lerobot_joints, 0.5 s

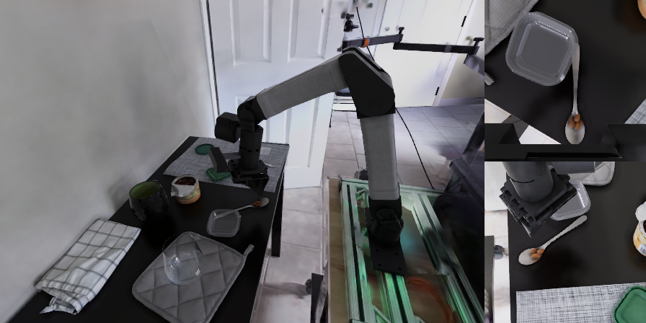R joints -7 107 80 -56 -7 -42, 334 -48 86, 12 11 -99, 58 -82 -2, 31. Camera 189 495 544, 28 -79 -54, -95 -30 -5
{"j1.pos": -6.8, "j2.pos": 106.9, "j3.pos": 79.7, "j4.pos": -56.4, "j5.pos": -6.9, "j6.pos": -41.7, "grip.pos": 42}

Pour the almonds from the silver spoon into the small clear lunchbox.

{"j1.pos": -6.0, "j2.pos": 114.7, "j3.pos": 84.3, "j4.pos": -52.8, "j5.pos": -7.2, "j6.pos": -41.3, "grip.pos": 41}
